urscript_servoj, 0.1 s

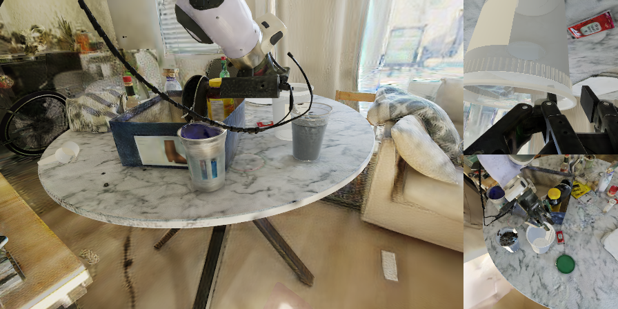R joints -6 41 -25 -99 107 146 -121, 713 -315 129, 77 6 -64, -13 99 -6, 33. Camera 101 -656 286, 68 57 -46, 61 -79 -6
servoj([-0.1016, 0.7098, -0.4292, -1.7282, 1.8667, 2.5410, -2.1146])
rq_move(160)

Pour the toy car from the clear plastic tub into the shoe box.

servoj([-0.0969, 0.6778, -0.4360, -1.7539, 1.8471, 2.5407, -2.1048])
rq_move(164)
